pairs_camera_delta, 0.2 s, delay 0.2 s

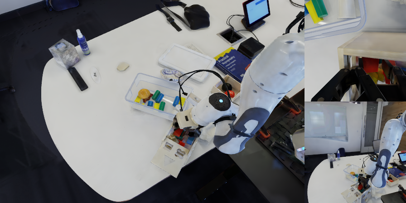R 133 142 931, -26 41 87, 81 59 -3, 41. Camera 968, -1 -53 -85

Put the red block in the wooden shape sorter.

position x=+4 y=-4 z=-9 rotation rx=+0.0 ry=+0.1 rz=-0.1 grip=-1
